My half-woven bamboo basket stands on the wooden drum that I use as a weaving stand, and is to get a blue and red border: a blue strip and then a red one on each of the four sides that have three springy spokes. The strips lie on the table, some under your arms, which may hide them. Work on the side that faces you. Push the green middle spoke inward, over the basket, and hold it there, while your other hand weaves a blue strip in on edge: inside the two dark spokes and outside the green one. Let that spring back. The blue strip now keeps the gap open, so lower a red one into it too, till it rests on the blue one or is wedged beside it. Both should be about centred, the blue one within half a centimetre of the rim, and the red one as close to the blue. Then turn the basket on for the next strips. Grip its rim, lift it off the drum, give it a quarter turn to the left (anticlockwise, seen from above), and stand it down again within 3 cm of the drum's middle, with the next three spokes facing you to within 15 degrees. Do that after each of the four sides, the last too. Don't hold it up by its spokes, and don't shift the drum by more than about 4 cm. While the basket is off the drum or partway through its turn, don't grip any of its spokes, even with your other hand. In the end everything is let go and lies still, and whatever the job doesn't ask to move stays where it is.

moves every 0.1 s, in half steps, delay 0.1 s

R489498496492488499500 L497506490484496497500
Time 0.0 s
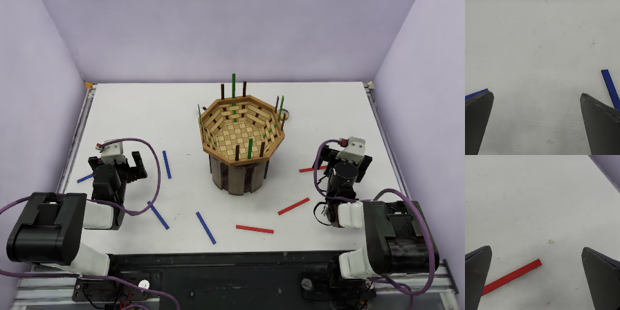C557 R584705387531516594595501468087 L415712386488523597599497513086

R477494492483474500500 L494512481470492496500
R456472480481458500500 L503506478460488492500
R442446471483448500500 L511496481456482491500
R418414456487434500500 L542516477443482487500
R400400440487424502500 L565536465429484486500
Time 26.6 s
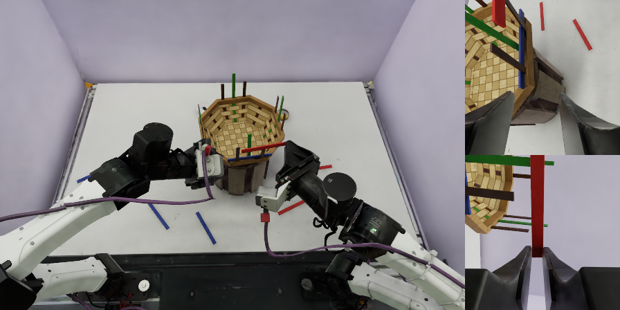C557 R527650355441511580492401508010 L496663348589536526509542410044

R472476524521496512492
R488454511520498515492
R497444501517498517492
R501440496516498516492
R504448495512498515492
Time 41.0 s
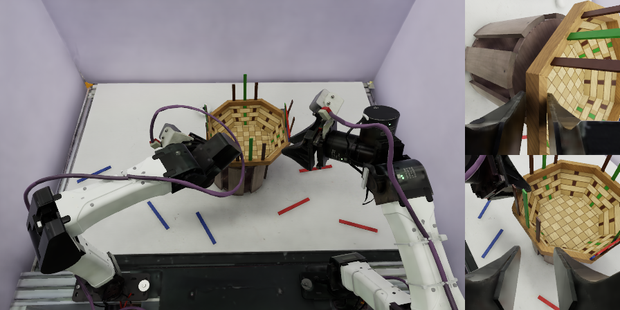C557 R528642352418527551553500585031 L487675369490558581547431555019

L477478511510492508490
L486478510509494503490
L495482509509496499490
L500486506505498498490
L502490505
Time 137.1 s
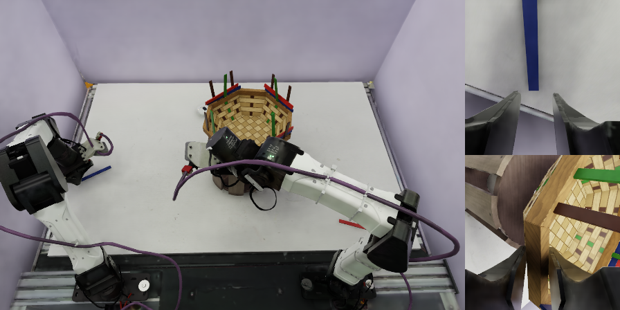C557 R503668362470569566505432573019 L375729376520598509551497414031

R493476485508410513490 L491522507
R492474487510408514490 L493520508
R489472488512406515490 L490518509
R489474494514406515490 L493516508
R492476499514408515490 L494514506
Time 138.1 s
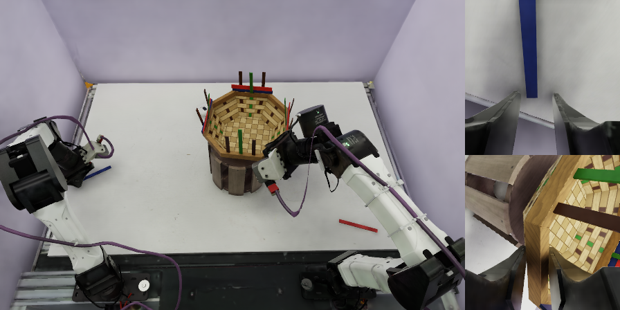C557 R521670363432568527455431557019 L375732375520597509552497414031

R483516511500468513490 L494508506
R477502505501476515490 L494508506
R472494501501480515490 L494508504
R468492500499482515490 L494508504
R468490500499484515490 L494508504
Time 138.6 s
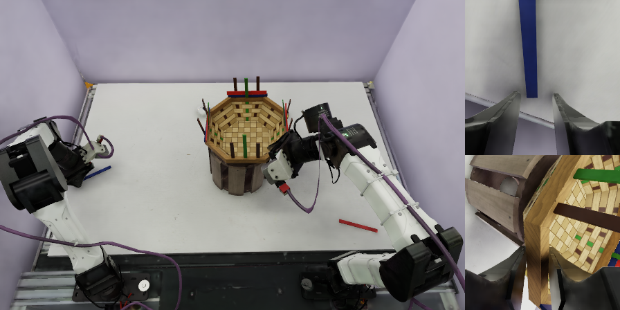C557 R523674365430569520449432553019 L375732375520597509551497414031

R470490502499486515490 L494508504
R470488502499486515490 L494508504
R471486503499488515490 L494508504
R476484502502490513490 L494508504
R483482500502494511490 L494508504
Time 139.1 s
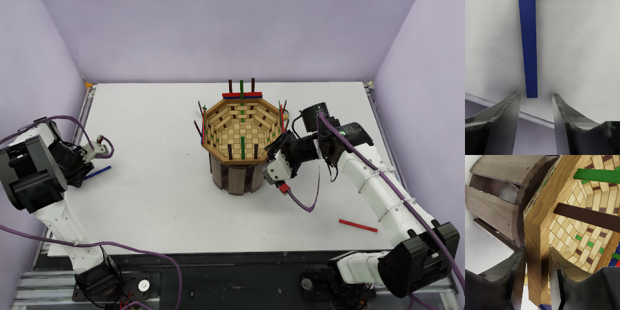C557 R521675364428567516448432551019 L375732375520597509551497414031

R489482500504496508490 L494508504
R493484502504498506490 L494508504
R497486503 L494508504
R501488504 L494508504
R501490504 L494508504
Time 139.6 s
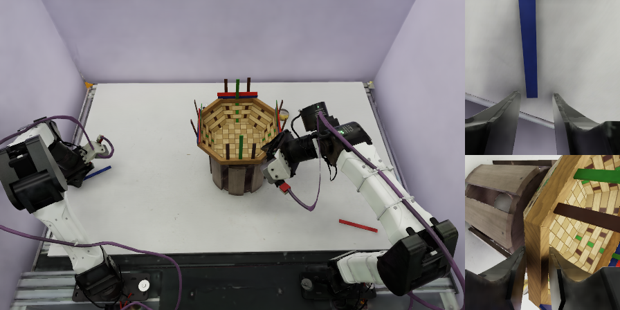C557 R519674364425564514449430550019 L375732375520597509551497414031

R503494503 L494508504
L494508504
L494508504
L494508504
L494508504
L494508504
L494508504502500501469
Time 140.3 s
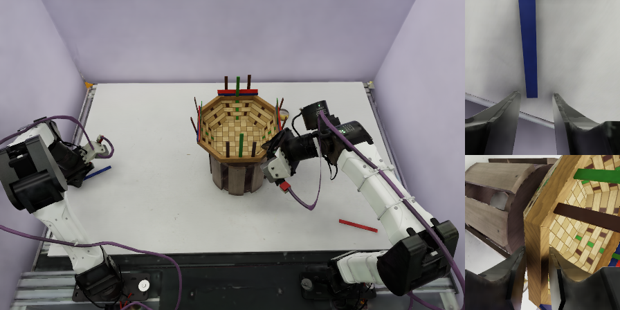C557 R519673365424564515450429550019 L375732375520597509551497414031

L494508504502500501469
L497508501500500500479
L499508497498500499492
L499508497498500499492
L499508496498500499492
R500506500 L500490500504502499492
R499512502 L501472504510502501492
R497518501 L516448503522504503492
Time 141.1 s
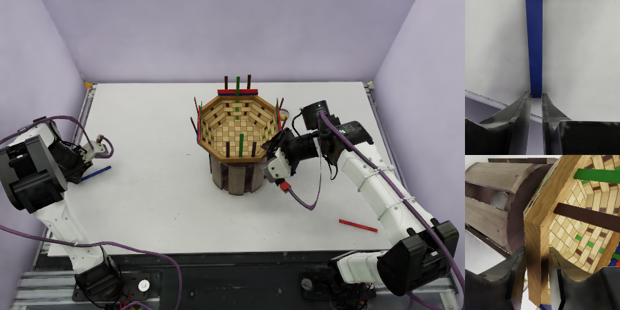C557 R519673365424564515450429549019 L374732376519597511551499414010

R497524501 L531424502532504507492
R498530499 L563390496547506512492
R499538497 L586356502560508517492
R499534496 L604338505573510521492
R499528497 L618334507578510521492
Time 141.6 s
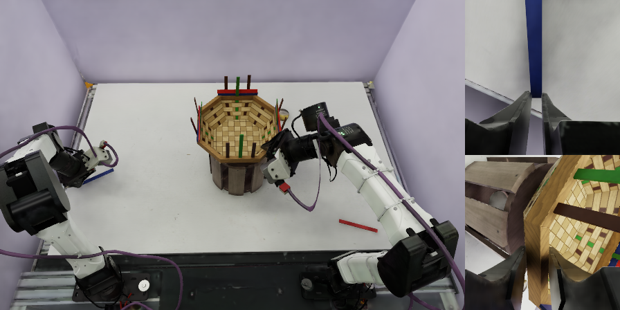C557 R519674365424563516450428549019 L382722369514596524547515413010

R499522497499500497507 L618344503576508520492
R499520497 L613352497574504519492
R499522496497500497514 L604352494573500521492
R499522496 L597350489574496524492
R500524494494502498510 L591344489578494525492
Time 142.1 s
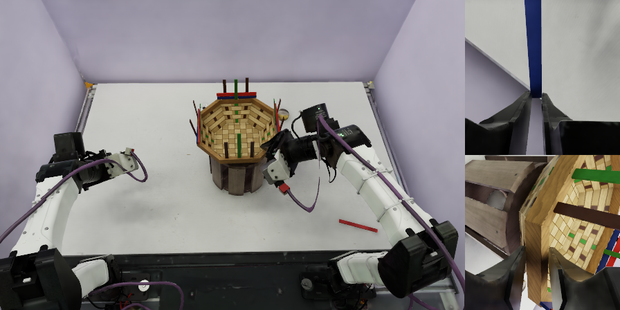C557 R518674366424562517451427547026 L406698365506580560532555423010

R505526493491502497500 L587340488581492524492
R507524492489504494512 L590334485582494520492
R507518492489506494512 L593328484585494517492
R516500484487510495510 L600328480585498511492
R524484474486516497500 L605330477583500504492
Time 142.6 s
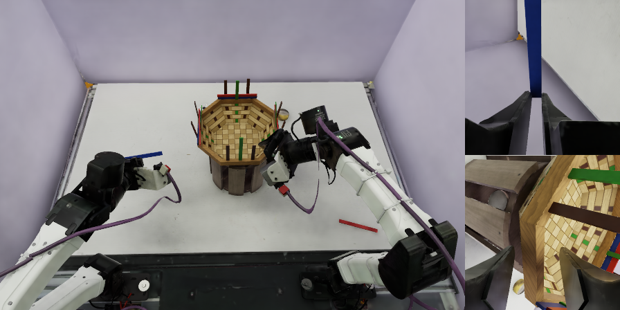C557 R519676366424563517451427547043 L431674361507549587508586450010

R531468464481524500500 L601348478577502497492
R535454459479530505500 L598362481570502493492
R530456462469536510500 L584398489562502488492
R523464464461542514500 L576420495553502482492
R512470460448552520500 L559452501543502479492
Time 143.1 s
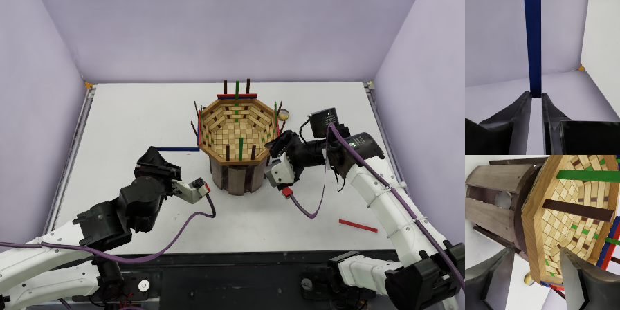C557 R522669360423561521459428556043 L456659358518518597494598483010

R504472453440560526500 L549470506535500478492
R491464446438566531500 L534478506527500478492
R479458444439566536500 L525474502521500476492
R469456455441568537500 L511460498517500474492
R464458469438568538500 L505454493516500474492
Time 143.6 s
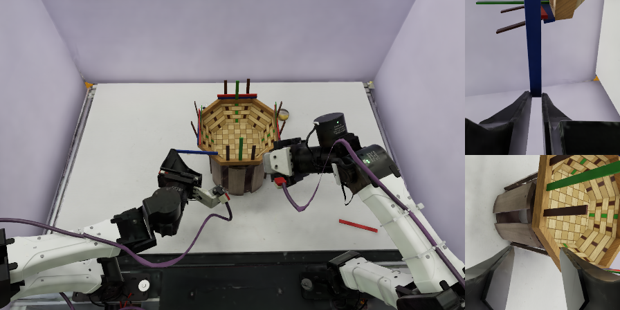C557 R520662350421555528490444582043 L466665361520508598488599494010

R456458487440568538482 L499454491513500475492
R449450501442566539482 L497458490510500478492
R443440516450562540471 L497462490509500480492
R438440525453558537483 L497462490507500481492
R445450532461550533478 L497462490507500481492
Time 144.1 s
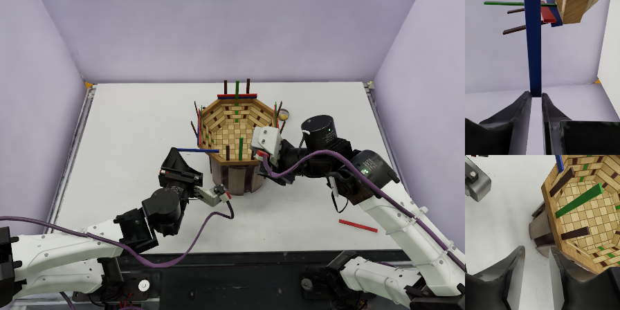C557 R511656346421550536526474593017 L466664361520505598491600497010

R449456531467544529489 L499466491507500481492
R460466535474536525495 L498468495506500483492
R467472535480528521500 L499476497505500487492
R477480536488522515500 L500484500503500492492
R484486535492518510500 L502490501
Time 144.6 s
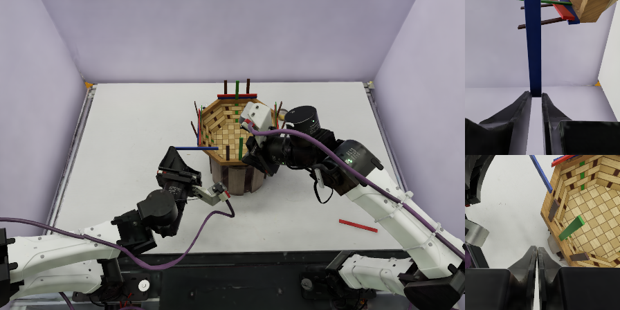C557 R503653349422548541545496589000 L466660360520501598497600500010

R490484528497514508500 L502494501
R494482523500512506500
R493480519502508507500
R494480517502508505500
R496480518502508505500
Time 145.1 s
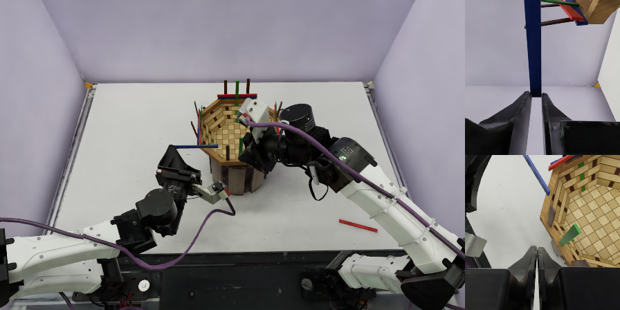C557 R502653351423547542548500588000 L466659360520500598499600500010

R497482516501508504500
R497484514501506504500
R497488509
R500494506
R501498504
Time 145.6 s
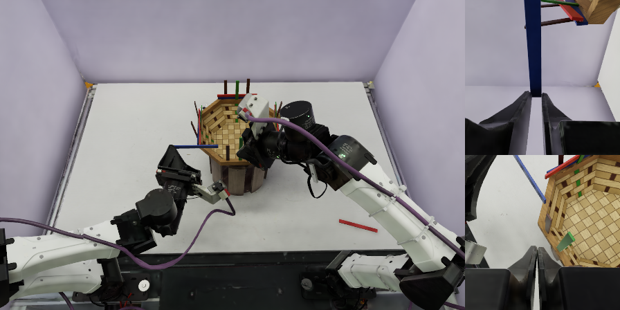C557 R501651352423545544550501587000 L466659360520500598499600500010

hold
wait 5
R502500507 L499500502
R501500515502498501500 L499500502499498502491
R503500529 L499500504
R500502532 L498500506499496502491
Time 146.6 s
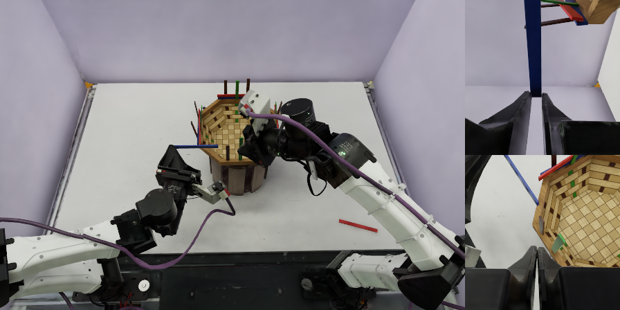C557 R502651355424545546552501585000 L466659360520500598499600500010

R496500537502494501500 L499500504
R493500538504492501500 L501502504
R492502540504490501500 L499502504
R492506540504492499500 L497504503
R493506532504492499500 L497504501
